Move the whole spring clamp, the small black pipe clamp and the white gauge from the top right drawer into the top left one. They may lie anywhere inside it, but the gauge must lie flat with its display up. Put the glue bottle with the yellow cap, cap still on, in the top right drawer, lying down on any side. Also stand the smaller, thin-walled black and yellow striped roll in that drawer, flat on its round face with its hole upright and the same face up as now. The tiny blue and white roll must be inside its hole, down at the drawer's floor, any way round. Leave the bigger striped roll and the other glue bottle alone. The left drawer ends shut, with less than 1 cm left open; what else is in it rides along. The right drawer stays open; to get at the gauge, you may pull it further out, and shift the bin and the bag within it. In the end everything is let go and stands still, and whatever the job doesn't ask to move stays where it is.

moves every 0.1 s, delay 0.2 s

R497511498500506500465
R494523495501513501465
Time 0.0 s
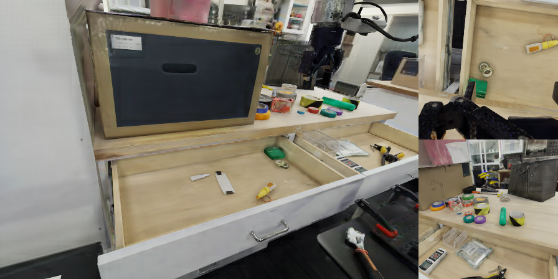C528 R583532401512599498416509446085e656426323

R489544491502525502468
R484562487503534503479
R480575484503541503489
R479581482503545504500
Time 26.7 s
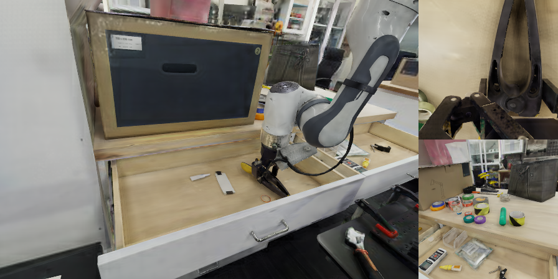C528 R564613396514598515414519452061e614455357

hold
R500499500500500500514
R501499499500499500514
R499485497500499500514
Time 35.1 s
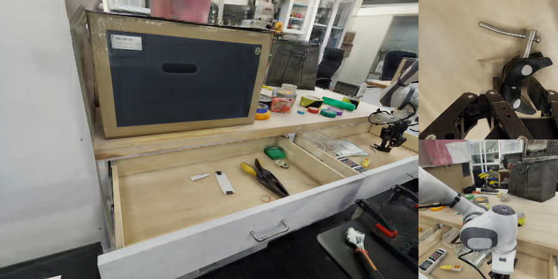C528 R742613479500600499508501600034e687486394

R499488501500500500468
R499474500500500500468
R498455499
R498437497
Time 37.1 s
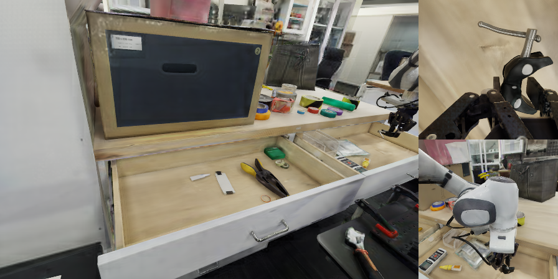C528 R742592479500600500508500600033e684472390

R502502504
R502502504
R502501504
R502501504
R502501504
R502501504
R502501504
R502502504
R502502503
R501502502
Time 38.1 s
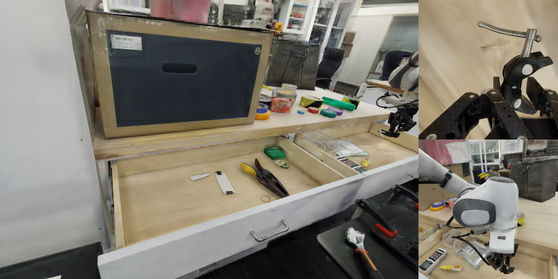C528 R742592479500600500508500600033e684472390

R501502501
hold
hold
hold
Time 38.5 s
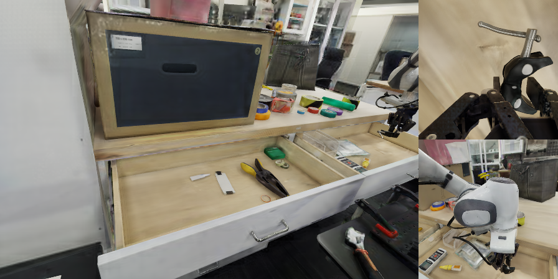C528 R742593480500600500508500600033e684473390

R490495494
R479491488
R456484476
R435476463
R418471452
R410469442
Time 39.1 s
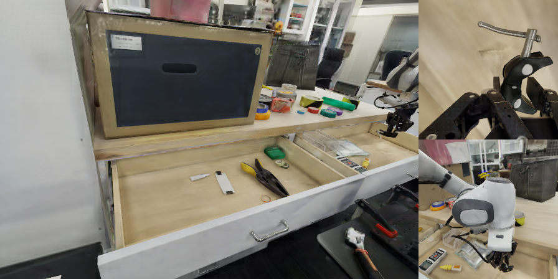C528 R738592479501600501508499600033e681470389

R407472435
R407477430
R408484429
R410488428
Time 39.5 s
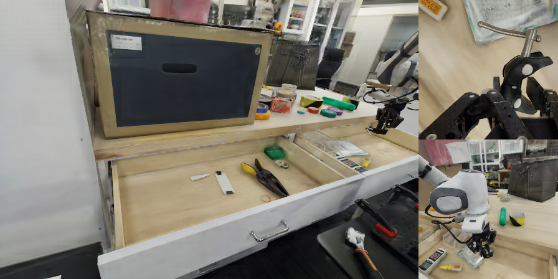C528 R715586471502600500508499600033e670456382

R411491429
R412492430
R413492432
R414492433
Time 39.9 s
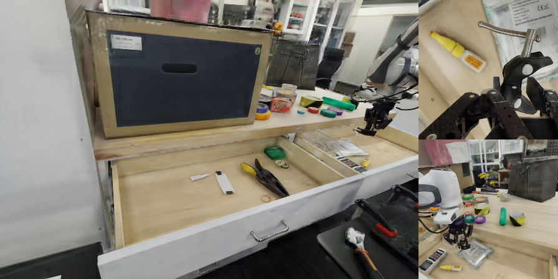C528 R689584457502600500508500600033e661444371

R415493434
R416493434
R417493434
R417494435
